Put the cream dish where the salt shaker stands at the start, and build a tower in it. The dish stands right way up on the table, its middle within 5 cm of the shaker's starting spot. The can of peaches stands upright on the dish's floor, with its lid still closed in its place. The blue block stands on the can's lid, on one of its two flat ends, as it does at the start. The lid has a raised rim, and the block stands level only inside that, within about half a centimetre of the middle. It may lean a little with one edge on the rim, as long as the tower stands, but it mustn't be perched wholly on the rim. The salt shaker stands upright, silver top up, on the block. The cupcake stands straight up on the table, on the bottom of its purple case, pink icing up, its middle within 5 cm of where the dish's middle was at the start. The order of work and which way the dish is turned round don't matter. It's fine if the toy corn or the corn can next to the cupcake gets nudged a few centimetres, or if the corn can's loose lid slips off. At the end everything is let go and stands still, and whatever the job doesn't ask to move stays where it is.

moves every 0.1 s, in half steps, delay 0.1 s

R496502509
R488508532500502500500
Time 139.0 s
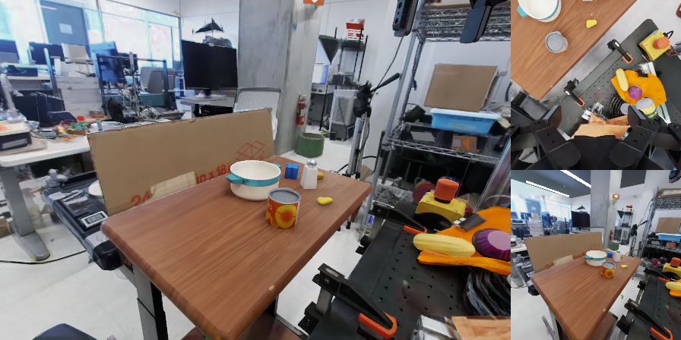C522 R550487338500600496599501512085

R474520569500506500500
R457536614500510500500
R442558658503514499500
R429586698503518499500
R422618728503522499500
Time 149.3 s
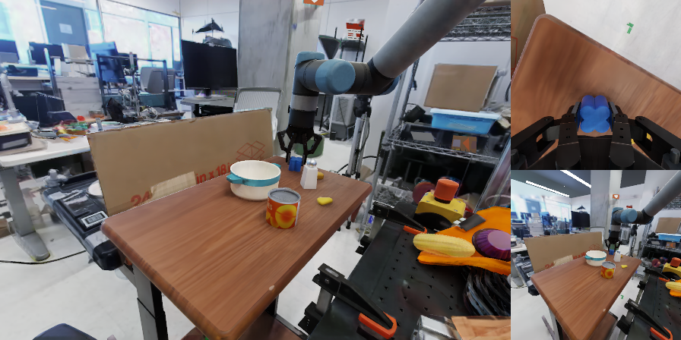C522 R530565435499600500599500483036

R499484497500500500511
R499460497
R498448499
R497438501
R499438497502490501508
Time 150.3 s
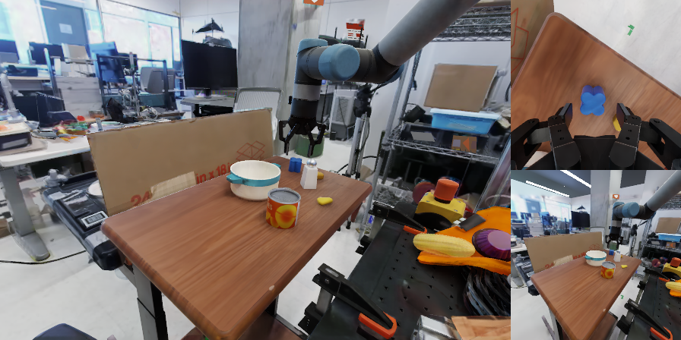C522 R531557433500600499600500491058

R498478495502490501500
R498482499
R498486499
R497486501
R497488501
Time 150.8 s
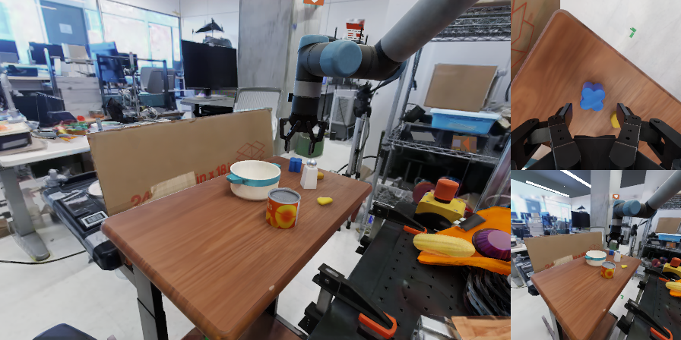C522 R531555432500600499600500497058

R498490499
R498494499
hold
hold
hold
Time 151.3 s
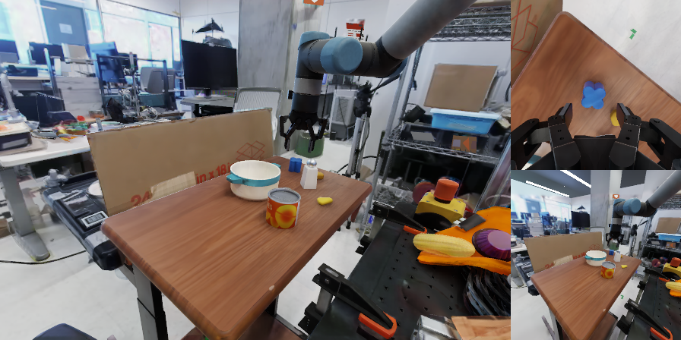C522 R531553432499600500600501497058

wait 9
R505490469498496499500
R518468399498484499500
R531448328500472500500
R536442308500468500500
R529452344502474501500
R520468395502482501500
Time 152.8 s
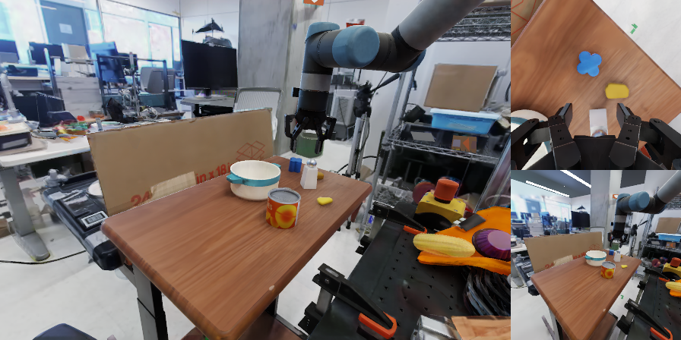C522 R533549416500600499600500506058

R512480442502490501500
R506488472
R503490488
R500492496
R498492499
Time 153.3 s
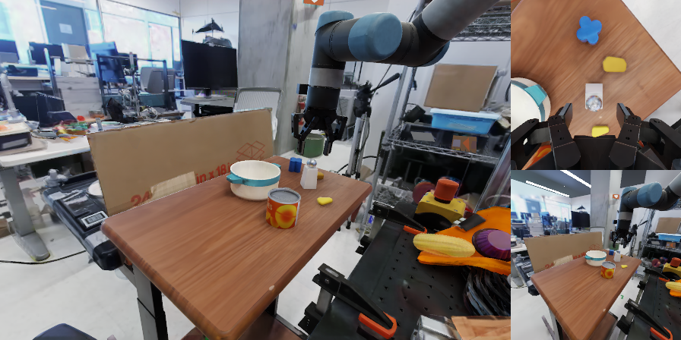C522 R536547406500600499599501512058

R499494502
R498498504
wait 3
R499508502
R499514502
R500520500
R500526500
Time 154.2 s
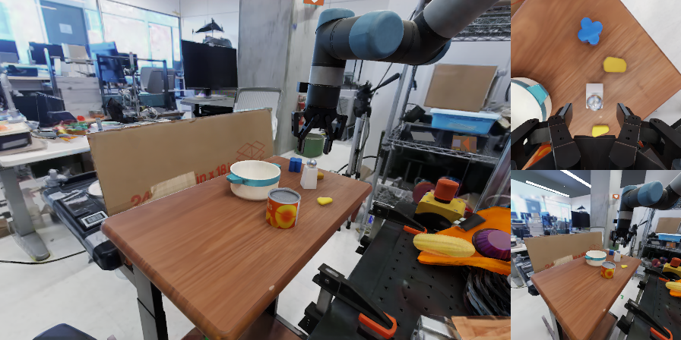C522 R535546406499600500599501512058

R501534498
R499542497
R500550496
R500554496
R502556495
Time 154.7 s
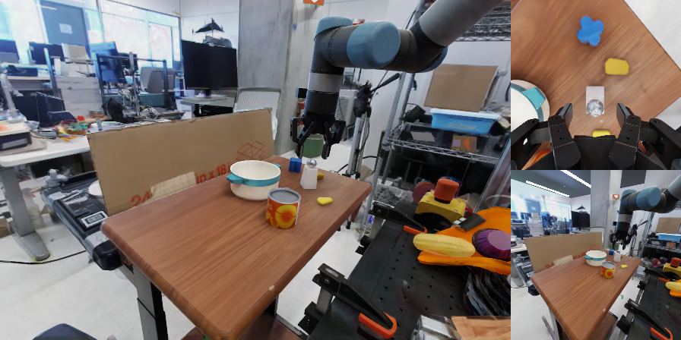C522 R535550407499600501599501512058

R502556495
R502544495
R502542495
R502540495
R502538495
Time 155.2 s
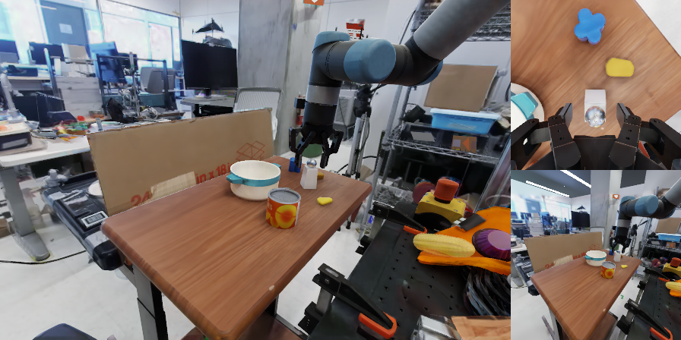C522 R535557407499600501599501512058

R502532495
R502528495
R502520495
R502516495
R502512495498500499460
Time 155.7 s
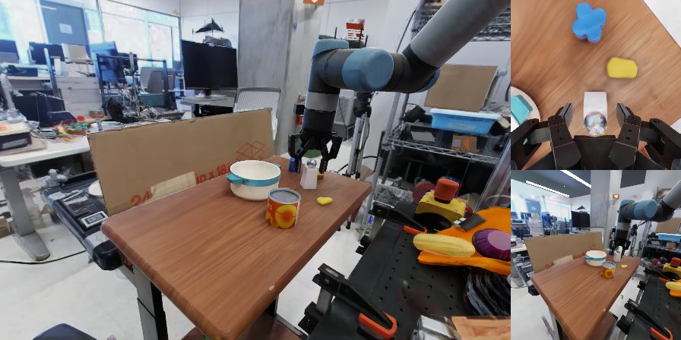C522 R535560407499600501599501512058

R502510495498500499460
R502508495498500499460
R502508496
R502506496498500499460
R501502498498500499471
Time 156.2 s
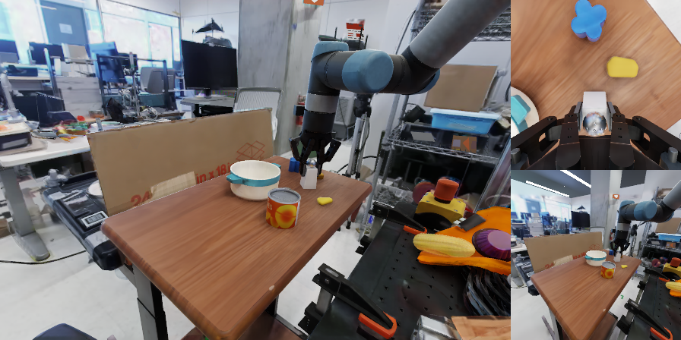C522 R535561406499600500599501512029

R502482496498500499470
R502462496498500499470
R510452498498516499490
R518442504501532498490
R517452505503532499490
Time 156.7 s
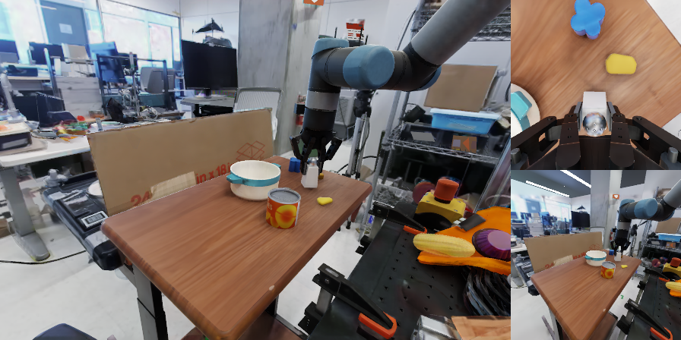C522 R536559405500600499599500510030

R514462508503526499490
R509474508502516501490
R506482507502508501490
R506486507
R503488508
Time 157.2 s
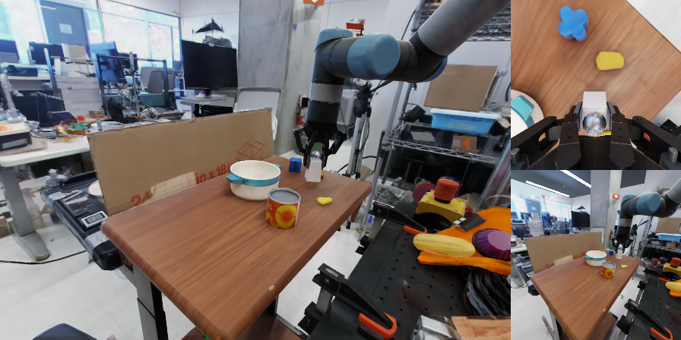C522 R537555405500600499600500499030

R504488506
R502492505
R500494504
hold
hold
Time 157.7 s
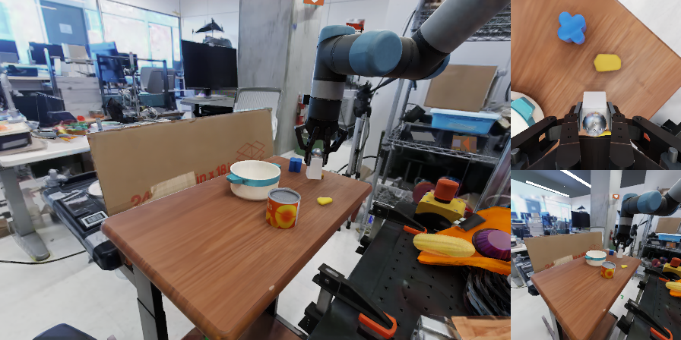C522 R538553406500600500600500498030

hold
hold
hold
R499504497
R499504497
hold
hold
hold
R499504497
R499504497
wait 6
R550506511500504500490
R643520523500512500490
R687526527500516500490
R667520523502514501490
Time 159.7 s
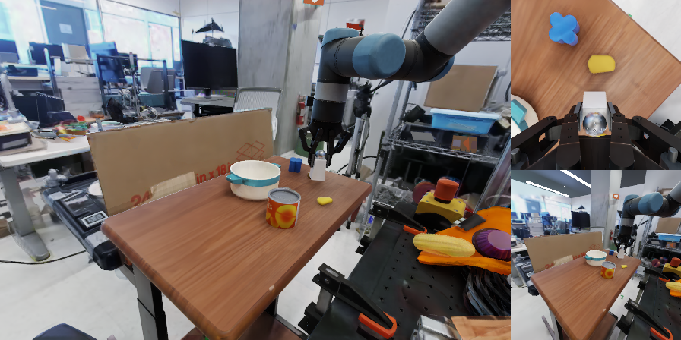C522 R543555407500600499600500497030

R620512515502510501490
R570504509502506501490
R536498507
R519494506
R511494505
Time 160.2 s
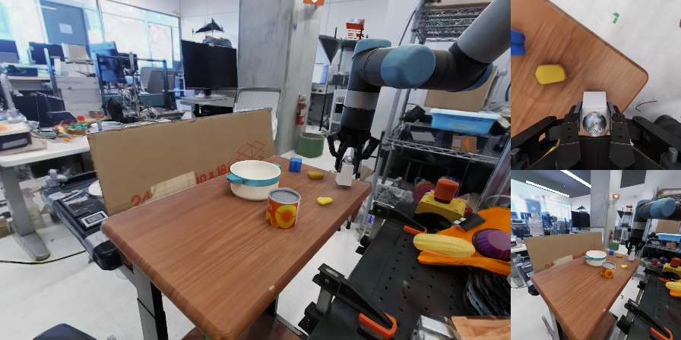C522 R560558409500600499600500492030

R505492504
R503494503
R499496502
hold
hold
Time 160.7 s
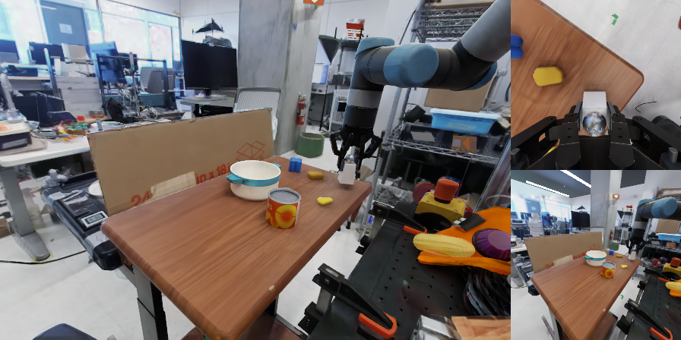C522 R561557409499600500600501491030

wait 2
R498508499
R498514499
R498520499
R498526499
R499526497
R499524497
R497518497
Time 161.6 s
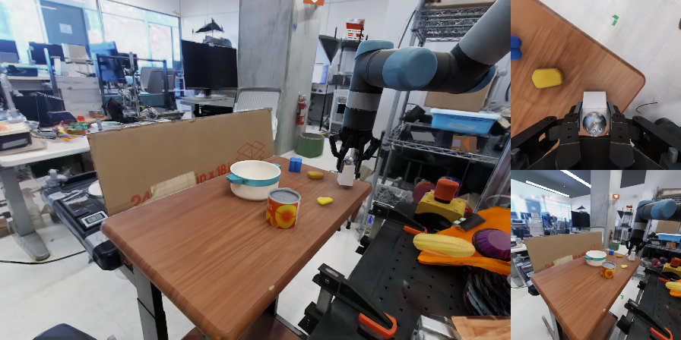C522 R561559410499600501600501491030

R498516495
R498512495498500499520
R500512496498500499520
R500510496498500499520
R500510496498500499520
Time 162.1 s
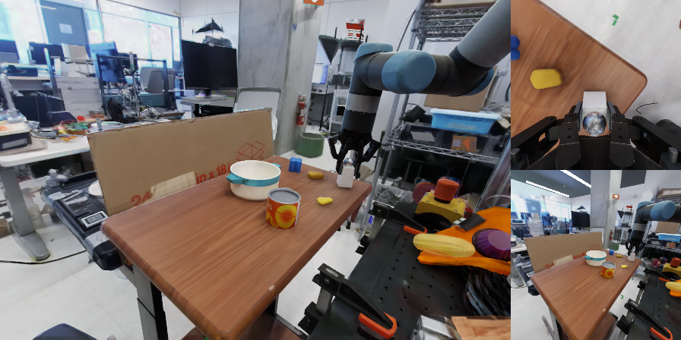C522 R561560410499600500600501491032

R500488496498500499516
R500468496
R499430497
R498396499
R490394498500486500486
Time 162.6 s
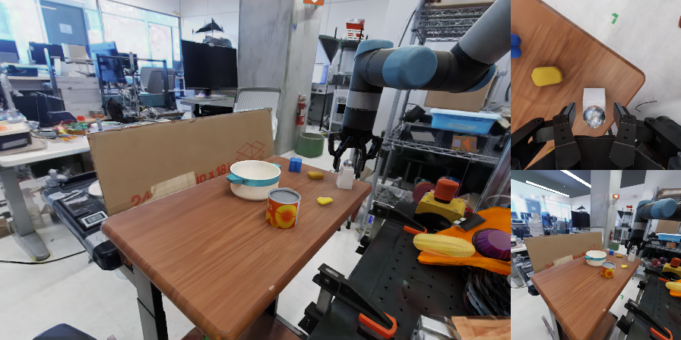C522 R561557409500600499600500491050

R482404496502472501486
R482432496502472501486
R486456498502478501490
R491474500502486501500
R495486502500492500500
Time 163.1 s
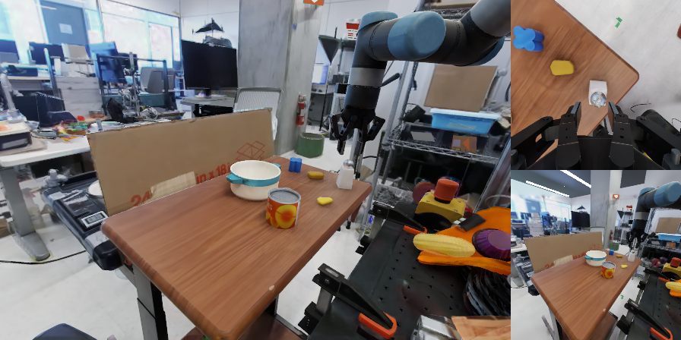C522 R560545409500600499600500501036

R497490503
R497494501
R497494501
hold
hold
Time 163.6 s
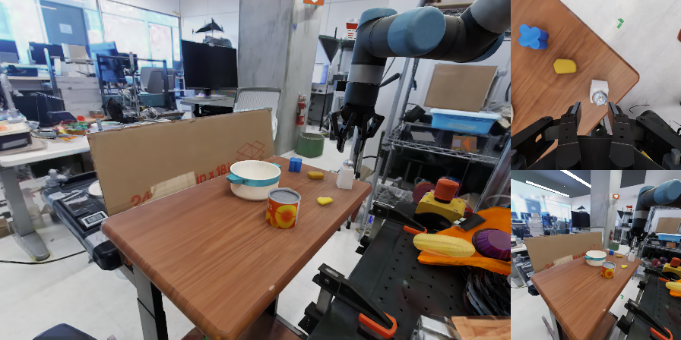C522 R559544409500600499600500504036

hold
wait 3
R475506498
R408518486
R323532464
R249548434
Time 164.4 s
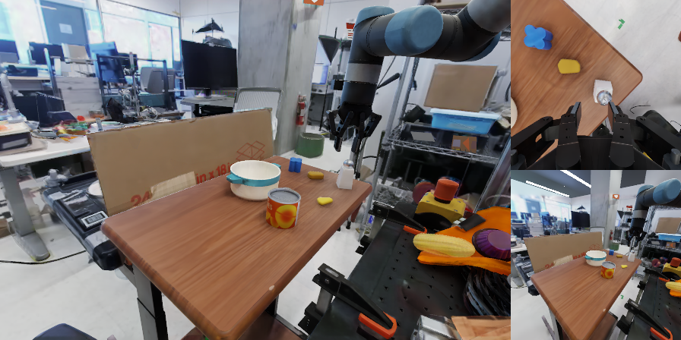C522 R555544408499600500600501503036

R282544440
R275548421
R314542425
R366534442
R413524460
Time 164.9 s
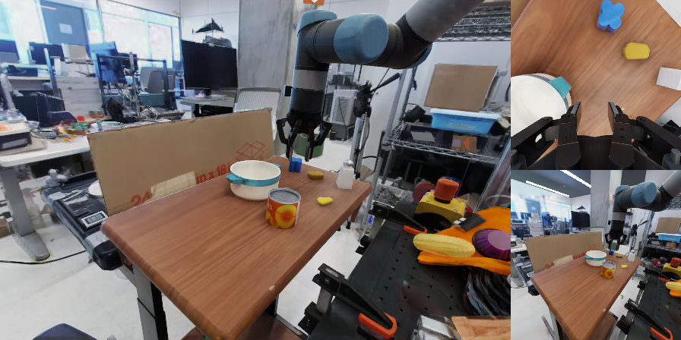C522 R523549399499600500600501503036

R453516477
R477512488
R490510493
R497508497
R498508499
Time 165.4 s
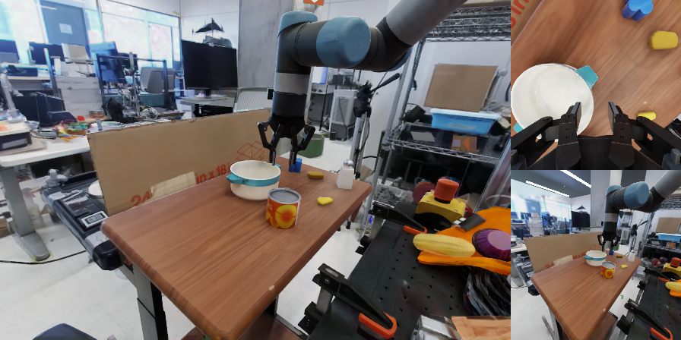C522 R514551395500600500600500503036

R500506500
hold
hold
hold
hold
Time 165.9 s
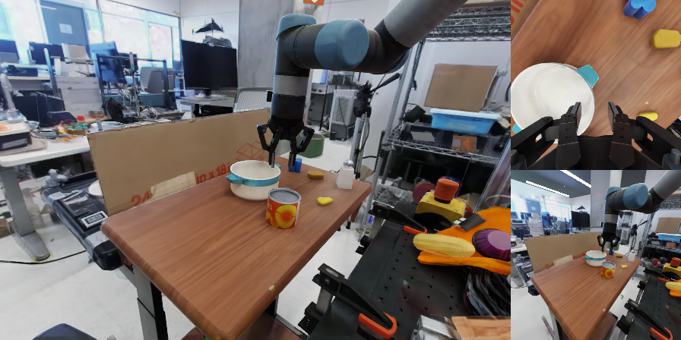C522 R514552395500600499600500503036

hold
R500504500
R500510500
R498516499
R498522499
R499530497
R499538497
R500534496
R500536496
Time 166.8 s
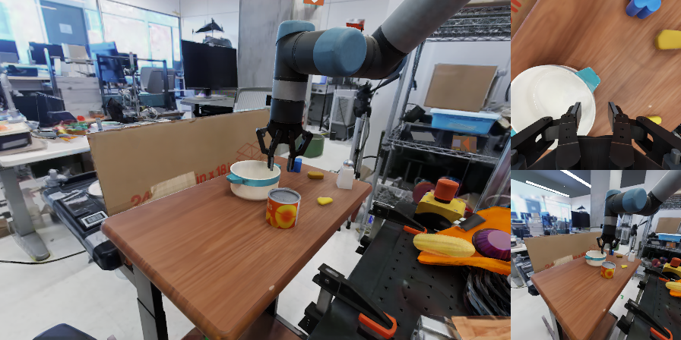C522 R514555396499600500600501503036

R502536495
R502534495
R502528495
R502522495
R502516495
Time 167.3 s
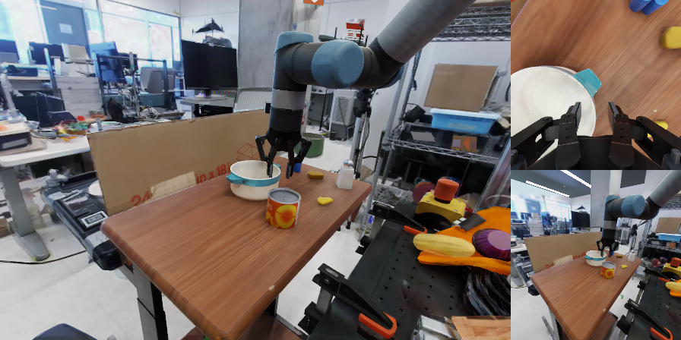C522 R514559396499600500600501503036

R502512495
R502508495500500500464
R502506495500500500464
R502504495500500500464
R502502496
